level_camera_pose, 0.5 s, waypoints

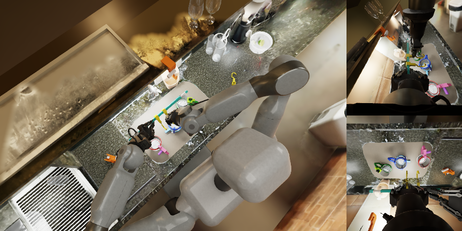R -31 1004 305, -33 87 35, -73 0 -68, 11. L -107 984 266, 23 66 72, 59 50 -64, 12. Camera 1272, 0 96 29, 100 0 0
R492751326467587535427500432011 L473746317523566572559550436012

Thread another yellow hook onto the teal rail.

R490751324467587536427500432000 L473746317523565572559550436000
